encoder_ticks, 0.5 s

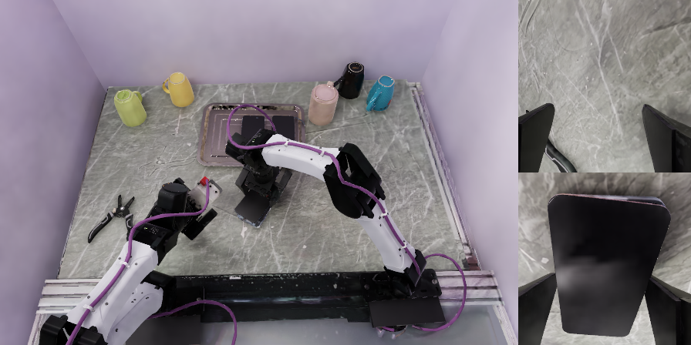R joints 50 133 109 -65 9 81, 285 40 22, 13 -9 -99, -53 -85 1, 84. L joints -22 46 23 -22 -6 31, 231 249 82, 69 -17 -70, -60 -67 -43, 85. Camera -187 61 965, 51 -2 -86, -7 -100 -2
2612,3567,3285,1312,2150,2973,84,1797,2569,2304,1796,1976,2406,85

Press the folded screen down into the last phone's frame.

2613,3485,3297,1299,2150,2973,85,1797,2569,2304,1796,1976,2406,85
